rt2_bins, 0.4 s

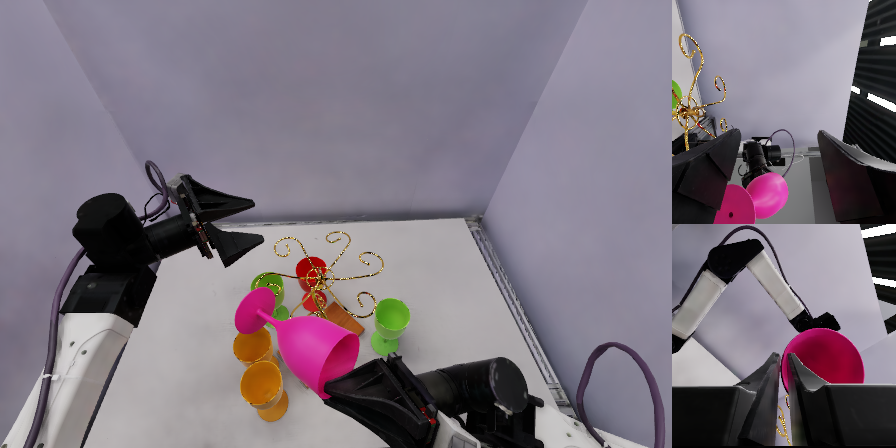R 56 2 414, -25 91 33, 49 -17 85, 6. L 307 130 473, 50 -87 1, -2 0 100, 79. Camera -51 6 831, 69 -3 -72, -5 -100 0

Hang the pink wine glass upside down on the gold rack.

0 178 117 143 158 111 58 255 117 99 127 128 129 105 0
